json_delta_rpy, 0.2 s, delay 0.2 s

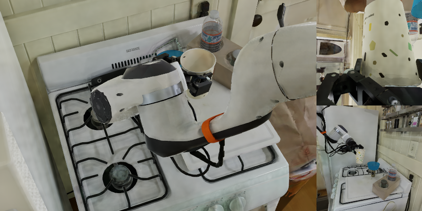R 472 71 321, 24 -87 -42, 96 27 0, 81. Camera -99 554 1116, 52 -33 -79, -54 -84 0

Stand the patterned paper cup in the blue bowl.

{"arm": {"position": {"x": 19.4, "y": -2.9, "z": -0.1}, "rotation": {"roll": 0.2, "pitch": -0.5, "yaw": 0.5}}}
